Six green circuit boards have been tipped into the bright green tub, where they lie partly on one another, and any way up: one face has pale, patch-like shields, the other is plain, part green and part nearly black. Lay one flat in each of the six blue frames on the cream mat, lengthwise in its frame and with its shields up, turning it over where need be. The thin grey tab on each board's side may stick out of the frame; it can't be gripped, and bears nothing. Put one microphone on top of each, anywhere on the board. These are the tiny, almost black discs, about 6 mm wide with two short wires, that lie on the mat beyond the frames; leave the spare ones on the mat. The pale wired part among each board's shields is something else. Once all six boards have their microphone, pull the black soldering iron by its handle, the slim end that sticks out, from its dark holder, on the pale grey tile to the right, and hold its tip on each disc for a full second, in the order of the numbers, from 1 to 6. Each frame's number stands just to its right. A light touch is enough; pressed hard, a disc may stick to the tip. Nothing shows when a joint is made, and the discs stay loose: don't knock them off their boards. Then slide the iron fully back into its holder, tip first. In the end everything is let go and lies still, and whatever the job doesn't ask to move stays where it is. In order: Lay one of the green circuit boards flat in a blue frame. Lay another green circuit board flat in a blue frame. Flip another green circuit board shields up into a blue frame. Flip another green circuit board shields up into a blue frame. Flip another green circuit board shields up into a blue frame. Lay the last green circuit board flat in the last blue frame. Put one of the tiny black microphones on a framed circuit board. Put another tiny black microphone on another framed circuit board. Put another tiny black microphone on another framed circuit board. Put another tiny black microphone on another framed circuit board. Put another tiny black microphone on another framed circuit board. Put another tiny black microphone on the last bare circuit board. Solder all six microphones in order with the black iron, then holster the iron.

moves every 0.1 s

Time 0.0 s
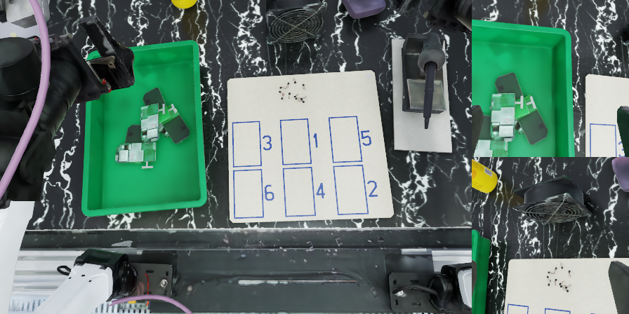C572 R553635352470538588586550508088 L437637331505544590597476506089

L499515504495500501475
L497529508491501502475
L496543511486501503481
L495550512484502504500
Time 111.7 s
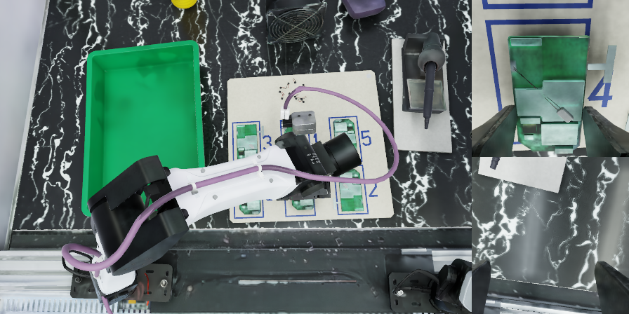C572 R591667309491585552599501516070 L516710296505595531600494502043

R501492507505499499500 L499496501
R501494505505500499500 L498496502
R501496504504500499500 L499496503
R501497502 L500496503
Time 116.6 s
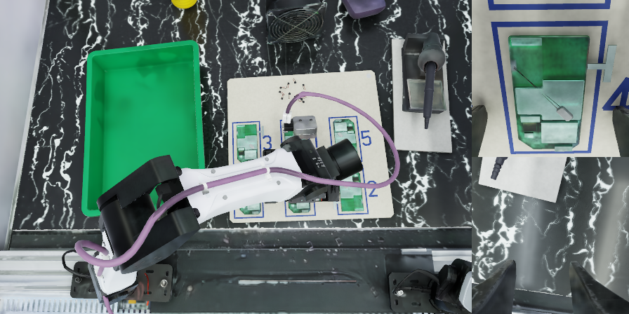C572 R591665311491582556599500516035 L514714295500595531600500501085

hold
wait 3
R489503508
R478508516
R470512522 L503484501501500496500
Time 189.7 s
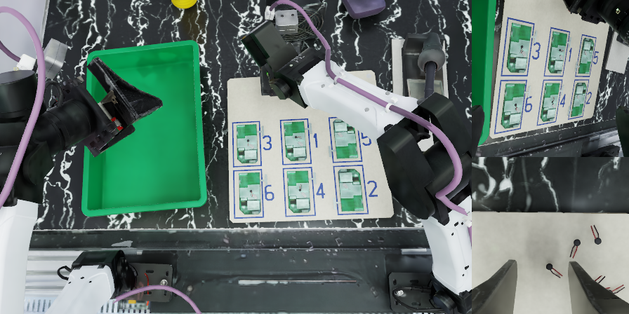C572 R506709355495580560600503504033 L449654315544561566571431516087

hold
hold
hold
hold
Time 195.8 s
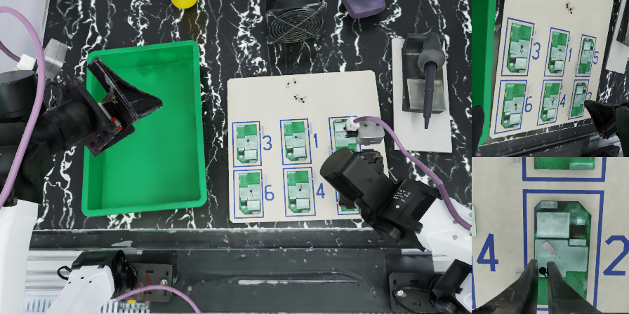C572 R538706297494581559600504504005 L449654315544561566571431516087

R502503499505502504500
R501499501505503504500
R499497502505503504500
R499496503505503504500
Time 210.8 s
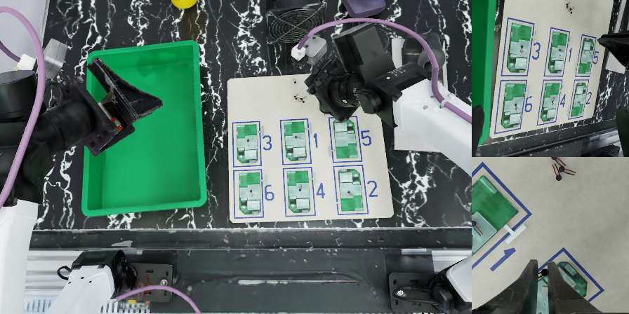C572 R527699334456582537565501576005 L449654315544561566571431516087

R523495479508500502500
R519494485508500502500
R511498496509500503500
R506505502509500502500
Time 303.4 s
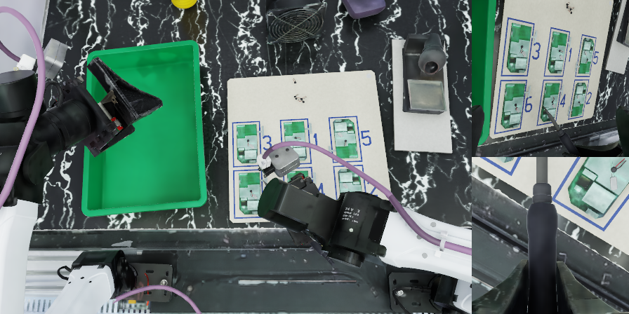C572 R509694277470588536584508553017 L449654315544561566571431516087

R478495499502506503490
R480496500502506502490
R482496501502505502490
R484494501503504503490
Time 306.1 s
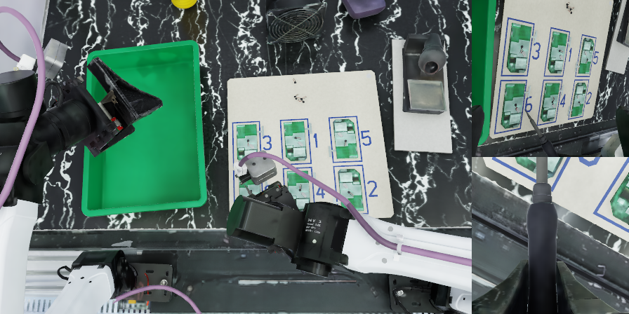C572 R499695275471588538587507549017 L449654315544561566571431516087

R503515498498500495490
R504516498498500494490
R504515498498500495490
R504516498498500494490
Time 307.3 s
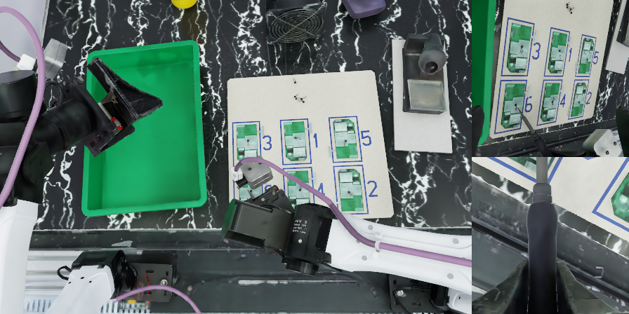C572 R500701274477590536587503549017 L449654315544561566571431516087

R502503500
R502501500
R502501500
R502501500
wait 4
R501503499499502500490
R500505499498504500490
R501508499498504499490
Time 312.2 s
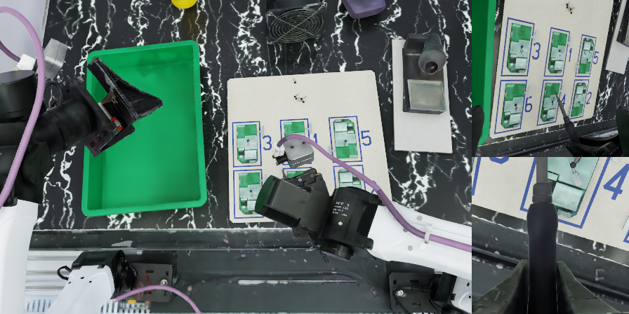C572 R515696282484589543595501532017 L449654315544561566571431516087

R526485529510511503490
R526484530511511504490
R533485534512513503490
R524484531512510504490
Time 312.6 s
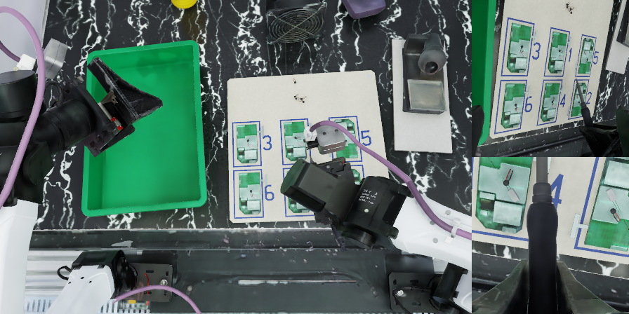C572 R526697288492588548598499519017 L449654315544561566571431516087

R522482532513509504490
R522483534513509504490
R529484538514511503490
R523483534513509503490
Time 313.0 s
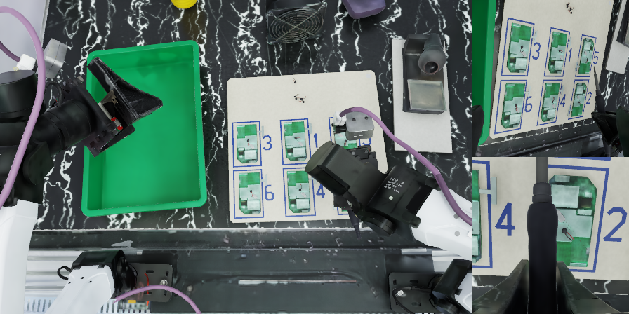C572 R536697295498585552600497507017 L449654315544561566571431516087

R522483534514509503490
R523483535514509503490
R530483539515511503490
R524482534514509502490
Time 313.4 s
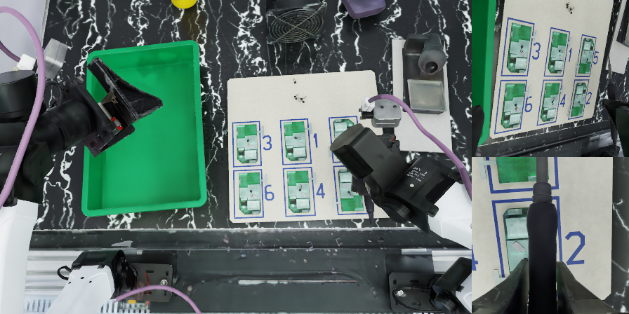C572 R546697301505583556600497495017 L449654315544561566571431516087

R523481535515508502490
R524481537515508501490
R531482540516511501490
R526481536515509501490
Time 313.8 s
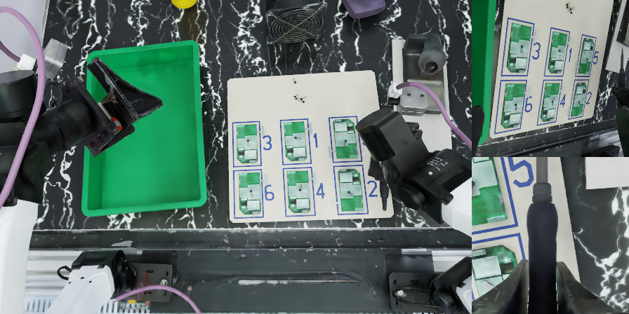C572 R555697308513580559599497483017 L449654315544561566571431516087

R527482532515506501490
R530483529514504501490
R535484528514504501490
R526484526512502501490
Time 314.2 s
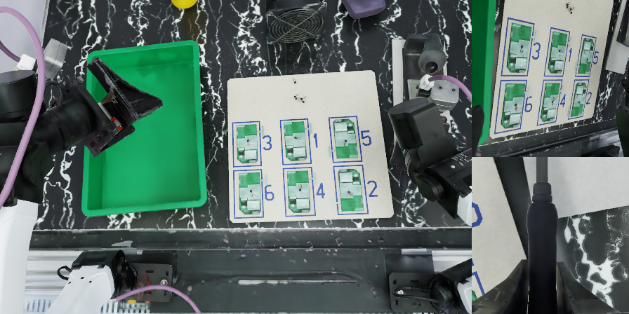C572 R567698312520577560596496473017 L449654315544561566571431516087

R517484525511498502490
R512484526510496502490
R512486525510496502490
R511487523509496502490
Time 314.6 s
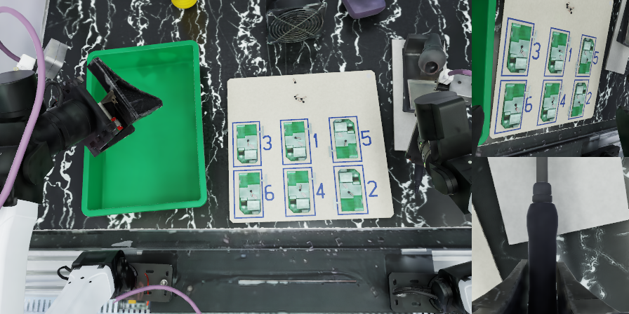C572 R574699315521576561596497472017 L449654315544561566571431516087

R505487524508495502490
R501486525507495502490
R499486526507495502490
R498482528508496502490
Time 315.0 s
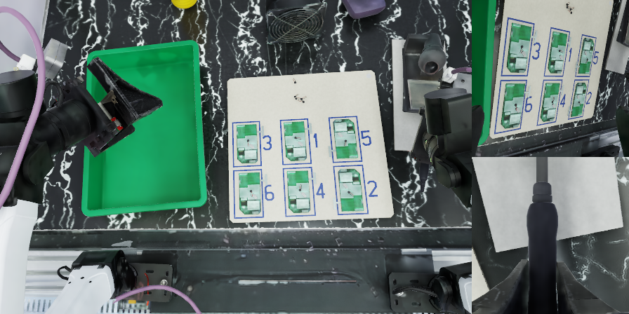C572 R576702316520579559596496473017 L449654315544561566571431516087

R498478531510496502490
R498475534511497502490
R497472534512497502490
R496469533513497502490
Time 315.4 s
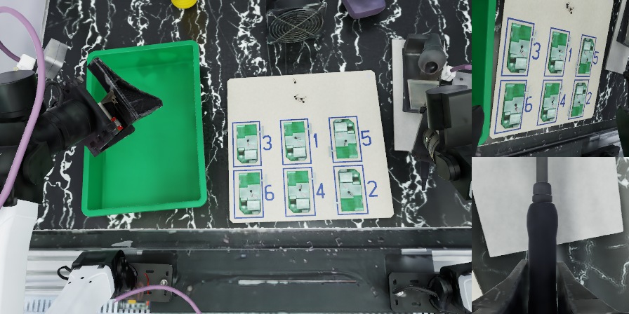C572 R577704316519580556596495474017 L449654315544561566571431516087

R496469531513497502490
R496470529513498502490
R496470529513498502490
R496470529513498502490
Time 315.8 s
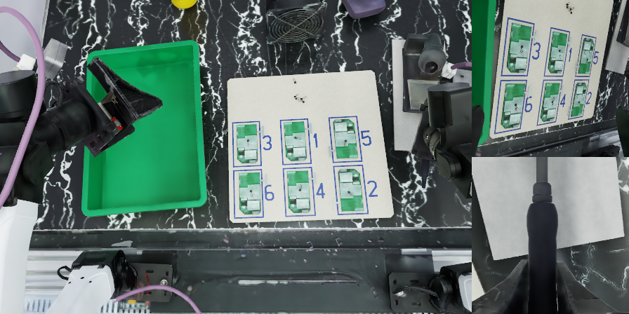C572 R576702318518579558597497475017 L449654315544561566571431516087

R496472527512498501490
R497480518509499501490
R499491508505499500490
R500497501
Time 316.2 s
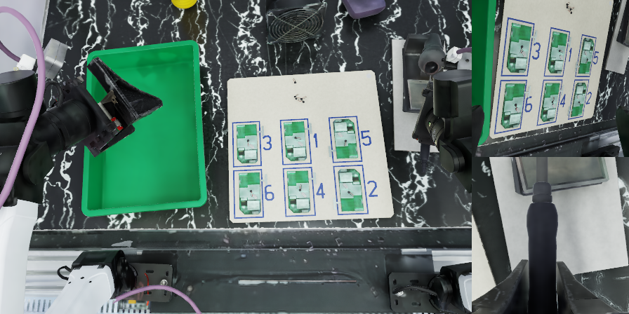C572 R576696325516574565597500476017 L449654315544561566571431516087

hold
R500500497
R500502497
R500503497
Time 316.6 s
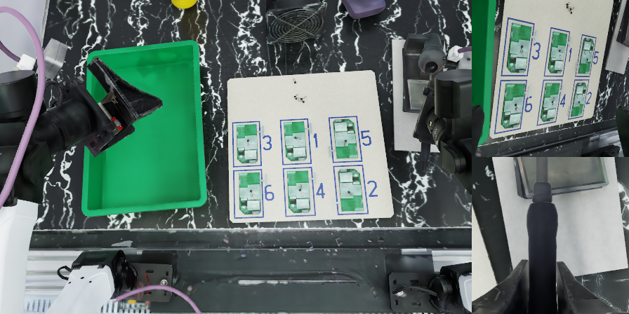C572 R575695325516573567597500476017 L449654315544561566571431516087

R500504497
R500504497
R500504497
R500504497
R501504497
R501504497
R501504497
R500504497
R500504497
R501504497
R501503498
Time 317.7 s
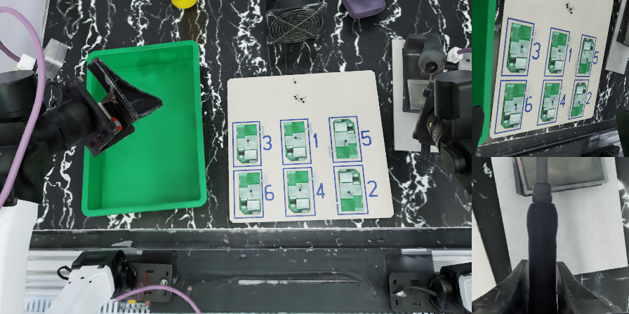C572 R576696324516573566597500476017 L449654315544561566571431516087

hold
hold
hold
R502500504499500500508
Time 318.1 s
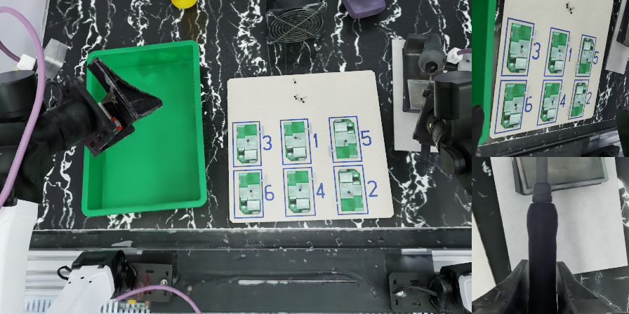C572 R576696324516573566597500476017 L449654315544561566571431516087

R504501508498500500500
R504500508
R503498508
R500492509
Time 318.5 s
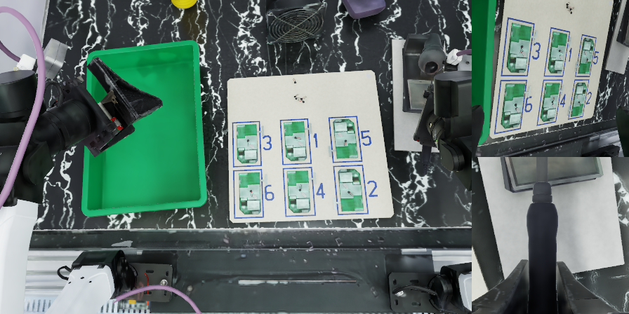C572 R577699324517576563597499475017 L449654315544561566571431516087

R498490509502498501500
R498490509502498501500
R498490509
R500490513
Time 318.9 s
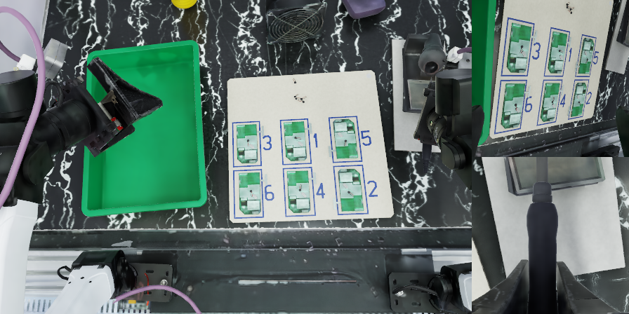C572 R577697325516575564597500476017 L449654315544561566571431516087

R501494514
R501498510
R500501505
R499499503
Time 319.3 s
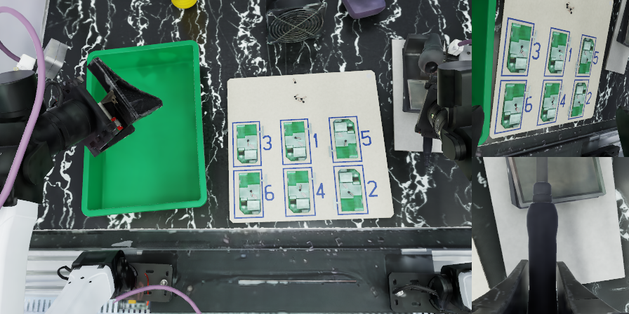C572 R577697327516575564597500476017 L449654315544561566571431516087

R499497503
R500497503
R500497503
R501498509500500501500
R503499514
R504501518498500501500
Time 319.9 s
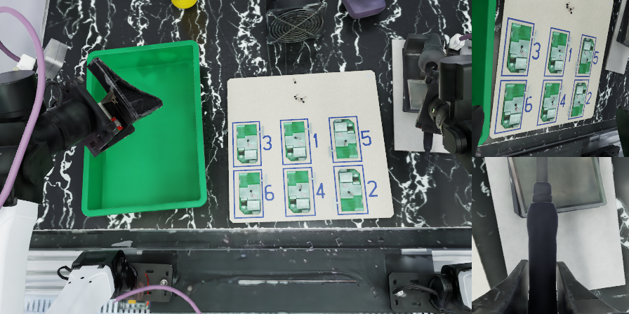C572 R578696330515576564597500476017 L449654315544561566571431516087

R505503518
R504503518
R504503518498500500500
R504503518
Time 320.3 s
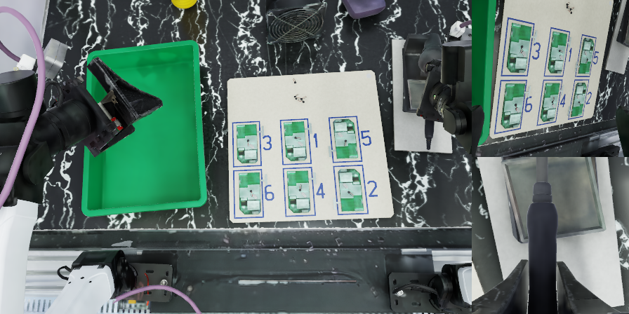C572 R579697336515577562597500476017 L449654315544561566571431516087

R504502519499500501500
R505503517
R505504518499499501500
R504504517
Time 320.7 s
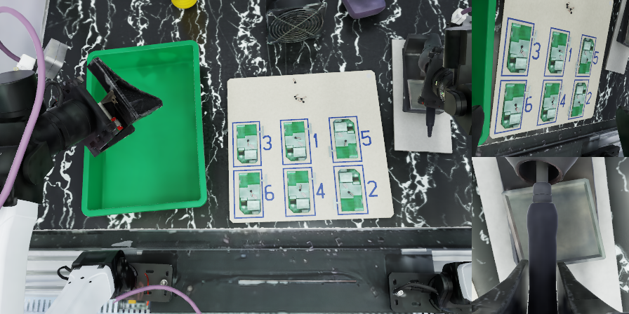C572 R581698342515578561597500476017 L449654315544561566571431516087

R503503515
R502502512
R501501509
R501501508
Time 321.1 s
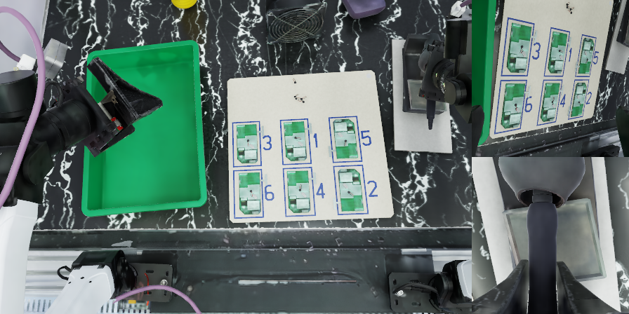C572 R581699345514579560597500476017 L449654315544561566571431516087

R502501509500500500500
R502501510
R503501511
R502502507
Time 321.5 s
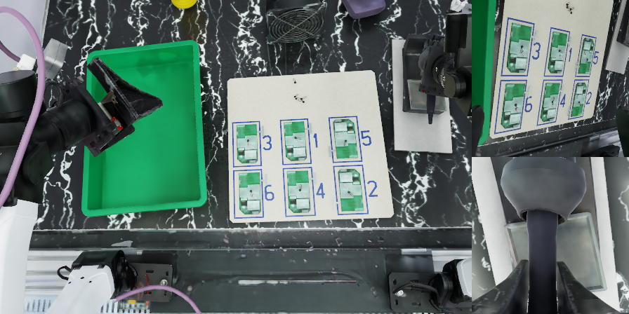C572 R582699348515579560597500476017 L449654315544561566571431516087

R501502504
hold
hold
hold
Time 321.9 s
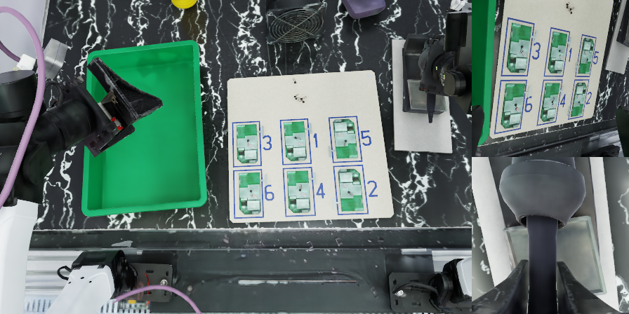C572 R582700348515579560597500476017 L449654315544561566571431516087

R500500501500500500533
R500500501500500500533
R500500501500500500526
hold
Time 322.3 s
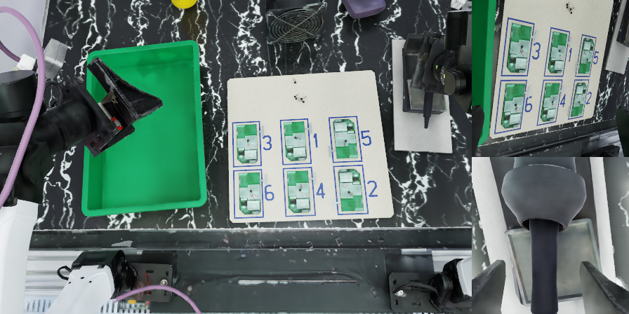C572 R582699349515578560597500476049 L449654315544561566571431516087

hold
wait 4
R497478489
R495455479
R492434470
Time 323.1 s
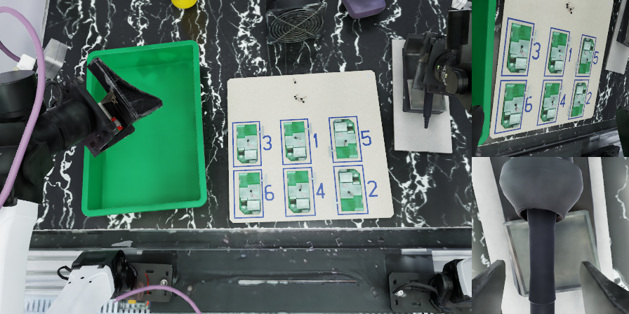C572 R582695347515579559597500476049 L449654315544561566571431516087

R491418465
R492440470
R494473473496501500500
R497502477492502500500
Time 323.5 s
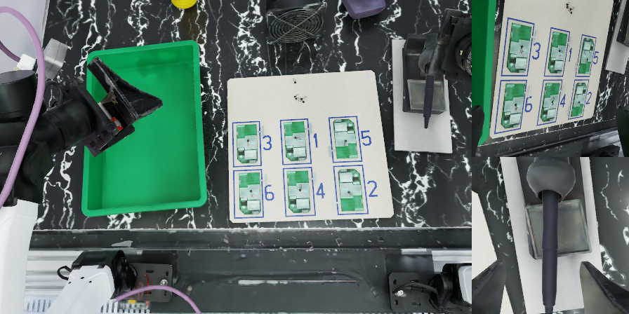C572 R580675343513575565597502478049 L449654315544561566571431516087

R499512481491502500500
R499509486494502500500
R499507490495502500500
R499505492497501499500
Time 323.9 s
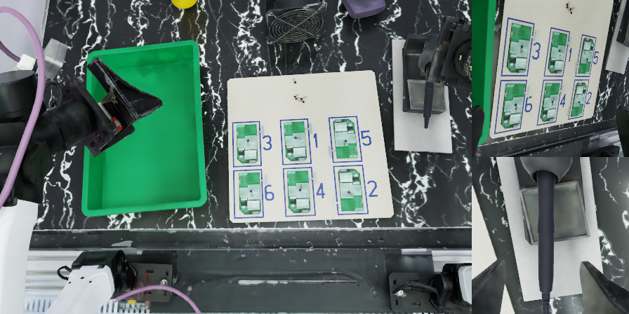C572 R580676340514578561597501477049 L449654315544561566571431516087

R500504494
R501503497
R502502498
R501502498
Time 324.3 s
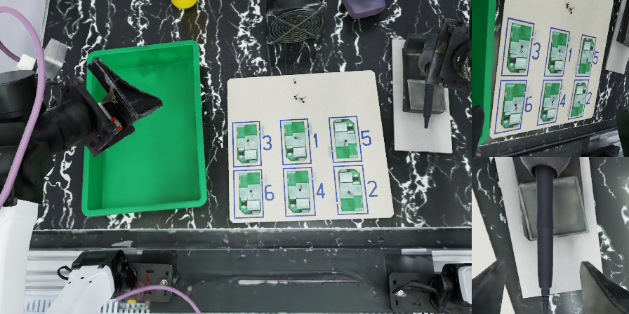C572 R580677339515578560597500476049 L449654315544561566571431516087

R501502498
R500502498
hold
hold
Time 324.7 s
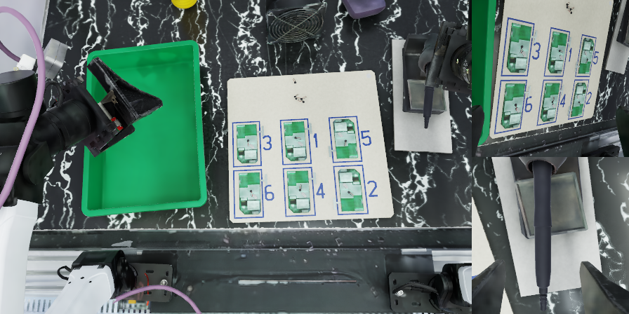C572 R580678339515579559597500476049 L449654315544561566571431516087

R500498501
R500497501
R500497501
R500497501
hold
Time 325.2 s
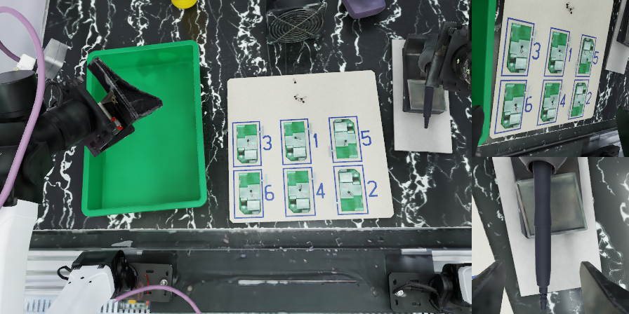C572 R580677339515579560597500476049 L449654315544561566571431516087

hold
hold
hold
hold
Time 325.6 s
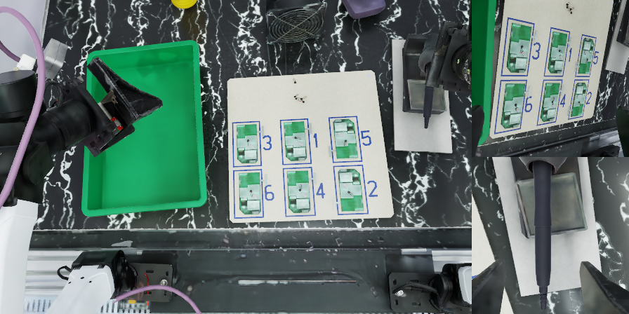C572 R580677339515579560597500476049 L449654315544561566571431516087

hold
hold
hold
hold
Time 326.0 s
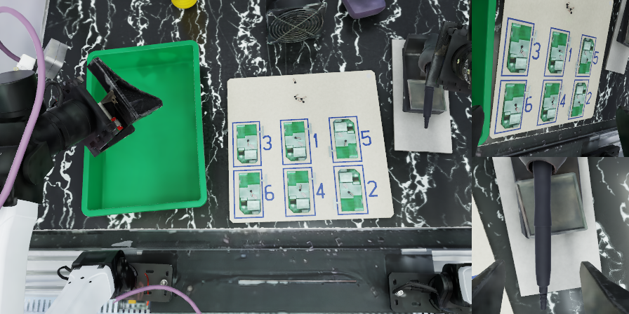C572 R580677339515579560597500476049 L449654315544561566571431516087

hold
hold
hold
hold
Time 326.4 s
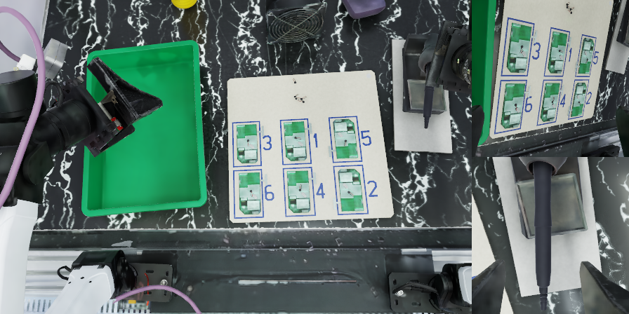C572 R580677339515579560597500476049 L449654315544561566571431516087

done
